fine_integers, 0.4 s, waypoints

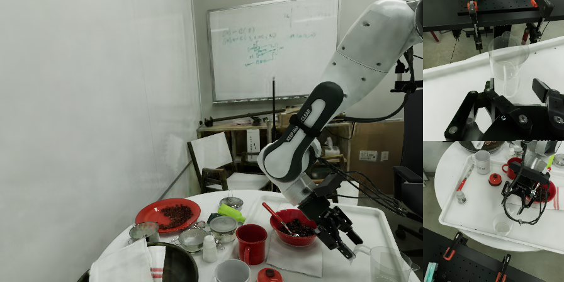R 398 -64 82, -75 13 -65, 17 99 0, 65. Camera 383 560 520, 55 -80 -24, -83 -55 -7
39845,-6449,8221,-1874,-22741,-901,6535

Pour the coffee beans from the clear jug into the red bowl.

44270,-7335,16075,-1877,-22619,-883,8272
